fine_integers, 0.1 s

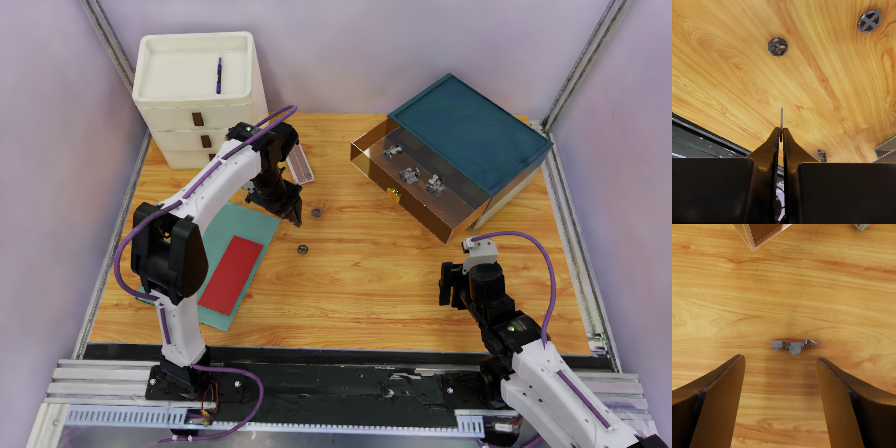R 223 -246 55, 81 12 -58, 12 -99 -3, 61. L 324 115 136, 2 -9 -100, 85 -52 7, 1. Camera -164 1 957, 51 2 -86, 3 -100 -1
22274,-24603,5502,-27103,-1475,-14031,6105,32424,11456,13616,26608,14981,-325,57

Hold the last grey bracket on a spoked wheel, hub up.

22442,-25567,5332,-27444,-945,-14403,6194,32778,11993,12438,27193,15646,108,0
